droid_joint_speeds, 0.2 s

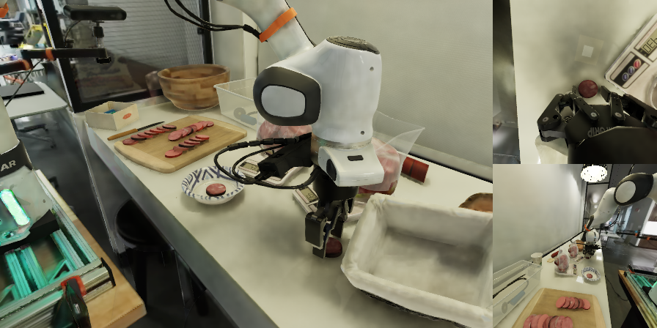R joints -15 44 -31 -113 39 147 10, 403 -434 14, -1 0 -100, 99 12 -1, 64. Camera 1 -667 416, 59 66 -47, 73 -68 -3

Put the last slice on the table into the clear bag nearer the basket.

[0.00, -0.01, -0.01, -0.01, -0.01, -0.01, 0.00, 0.33]
